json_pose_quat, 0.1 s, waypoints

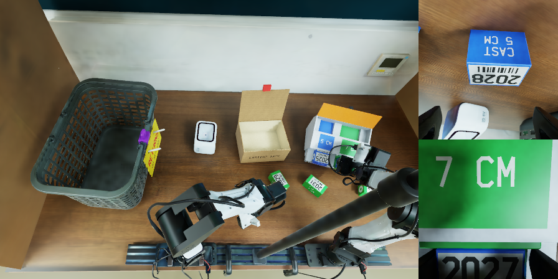R 340 -393 51, 64 -18 -75, -27 -96 0, 70. L 187 103 90, 46 28 -84, -52 85 0, 75. Camera -119 211 940, 54 -3 -84, 0 -100 4
{"right": {"position": [0.340, -0.393, 0.051], "rotation": [0.048, 0.926, -0.129, 0.351], "gripper": 0.070}, "left": {"position": [0.187, 0.103, 0.090], "rotation": [0.269, -0.260, 0.924, 0.078], "gripper": 0.075}}

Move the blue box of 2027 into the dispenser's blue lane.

{"right": {"position": [0.339, -0.392, 0.050], "rotation": [0.044, 0.927, -0.126, 0.350], "gripper": 0.059}, "left": {"rotation": [0.267, -0.260, 0.925, 0.077], "gripper": 0.076}}
